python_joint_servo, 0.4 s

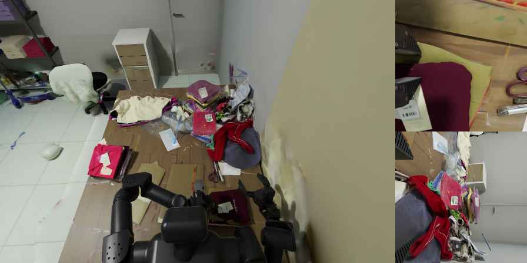R joints 32 -7 -54 -160 -39 53 32, 375 -335 222, 93 27 -24, 27 -96 -2, 108. L joints -83 17 -103 -131 158 -32 73, 264 -129 50, 9 -25 -96, 6 -96 26, 37. Camera -86 -61 1187, 64 -1 -77, -5 -100 -3
right.servo_j([0.554, -0.120, -0.934, -2.800, -0.677, 0.925, 0.567])
right.gripper.move(0.108)
left.servo_j([-1.455, 0.294, -1.796, -2.278, 2.752, -0.562, 1.270])
left.gripper.move(0.037)

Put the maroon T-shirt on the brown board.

left.servo_j([-1.455, 0.295, -1.799, -2.279, 2.748, -0.563, 1.267])
left.gripper.move(0.000)
